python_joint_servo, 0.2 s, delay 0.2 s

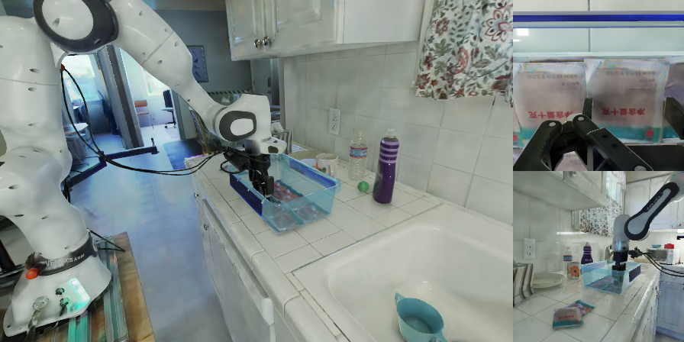R joints -13 16 8 -126 -3 142 5, 556 -42 22, 0 0 -100, 11 99 0, 71. Camera 156 -695 438, 47 79 -38, 84 -53 -7
arm.servo_j([-0.221, 0.273, 0.143, -2.193, -0.054, 2.473, 0.079])
arm.gripper.move(0.071)

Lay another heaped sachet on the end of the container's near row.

arm.servo_j([-0.224, 0.223, 0.149, -2.154, -0.040, 2.384, 0.069])
arm.gripper.move(0.072)
